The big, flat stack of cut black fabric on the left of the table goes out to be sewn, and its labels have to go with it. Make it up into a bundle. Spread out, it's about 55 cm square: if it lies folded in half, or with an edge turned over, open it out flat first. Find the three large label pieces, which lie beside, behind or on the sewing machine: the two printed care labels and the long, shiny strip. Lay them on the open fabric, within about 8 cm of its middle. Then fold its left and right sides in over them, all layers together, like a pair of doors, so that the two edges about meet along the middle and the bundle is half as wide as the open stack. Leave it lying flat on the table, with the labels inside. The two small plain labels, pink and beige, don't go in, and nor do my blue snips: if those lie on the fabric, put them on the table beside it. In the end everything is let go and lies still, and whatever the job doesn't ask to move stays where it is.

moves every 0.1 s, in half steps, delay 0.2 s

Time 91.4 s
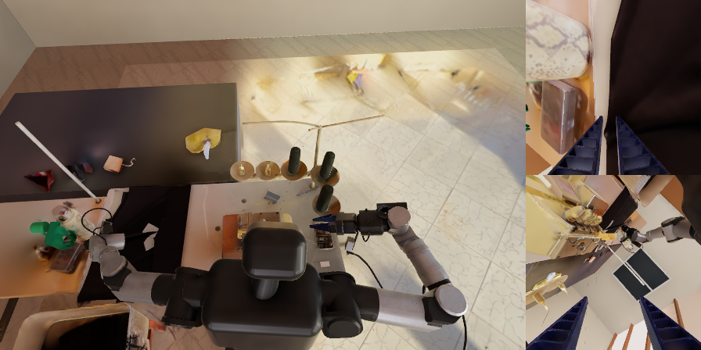C555 R550743358408538510466435432063e629717284 L306829369443578526581558503018e389744313

L497504496499498502493
L499502497500500500494
L499502497500500500495
hold
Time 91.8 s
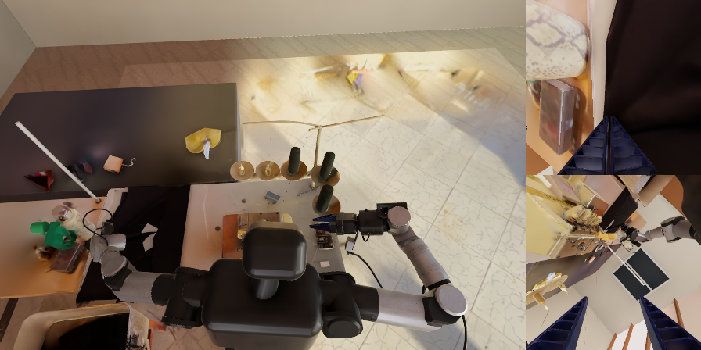C555 R550743358408538510466435432063e629717284 L306831369443578526581559503001e389744313

hold
hold
hold
L500484491499500497514
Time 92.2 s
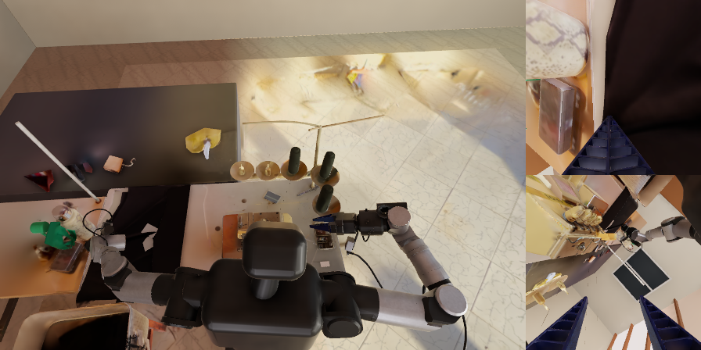C555 R550743358408538510466435432063e629717284 L306831369443578525581559503000e389743312

L498466481501500494507
L494472466500502491514
L496494461498502490509
L496502463500500491507
